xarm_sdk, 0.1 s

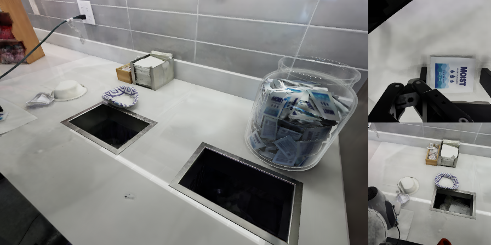R 284 276 11, 0 0 -100, 52 86 0, 72. Camera 233 -568 395, 66 45 -60, 57 -82 2
arm.set_servo_cartesian([284.3, 276.2, 11.2, -179.8, -0.1, 149.0])
arm.set_gripper_position(691)

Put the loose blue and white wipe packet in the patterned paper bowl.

arm.set_servo_cartesian([284.1, 273.0, 10.2, -179.8, 0.1, 149.1])
arm.set_gripper_position(695)
